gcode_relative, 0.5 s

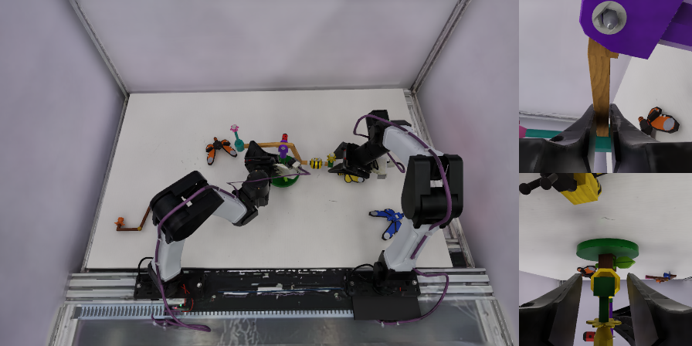R 358 -199 83, 8 43 -90, -99 16 0, 46. L 393 52 147, 99 -13 -1, -5 -25 -97, 12. Camera -150 17 968, 48 2 -88, -1 -100 -3

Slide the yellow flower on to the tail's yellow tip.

T1 G91 G1 X-1.2 Y-5.7 Z11.8 A0.0 B-0.1 C0.0 S46.6
T2 G91 G1 X0.0 Y0.0 Z0.0 A0.0 B0.0 C0.0 S0.0
